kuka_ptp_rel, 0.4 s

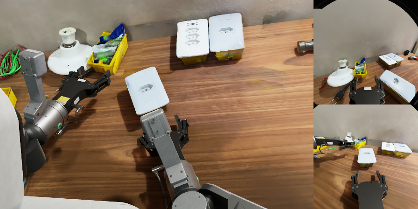R joints 5 41 -62 -121 35 11 -42, 378 -7 28, 85 40 -34, 43 -90 0, 69. L joints -8 54 41 -118 -53 8 31, 492 166 84, 92 -25 -30, -25 -97 2, 69. Camera -3 -202 704, 53 26 -81, 14 -97 -22

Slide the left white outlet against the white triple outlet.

R: PTP_REL {A1 0.05, A2 -0.14, A3 -0.07, A4 0.12, A5 -0.01, A6 0.00, A7 -0.01}
R: GRIP(70.4)
L: PTP_REL {A1 10.56, A2 11.74, A3 -8.84, A4 2.10, A5 -4.71, A6 -10.41, A7 -11.61}
L: GRIP(70.4)
